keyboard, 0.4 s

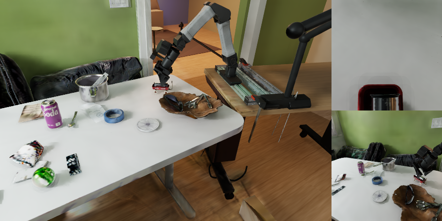R -11 500 1147, -53 85 8, 13 -2 99, 73. Camera 566, 0 52 86, 100 0 0

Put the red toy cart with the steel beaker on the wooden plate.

> a3 f11 w1
